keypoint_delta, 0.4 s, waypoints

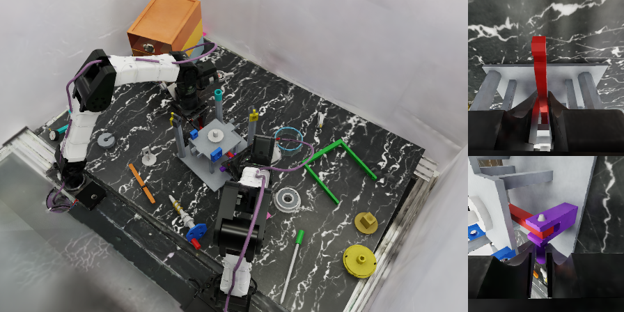R -7 1036 608, -31 70 65, 49 70 -52, 15. L -108 1040 754, 1 100 0, 72 -1 69, 10. Camera 1105, 1 85 53, 100 -1 0

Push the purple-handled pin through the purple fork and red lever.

R501500501509508494495488510 L486532511525496464540496477
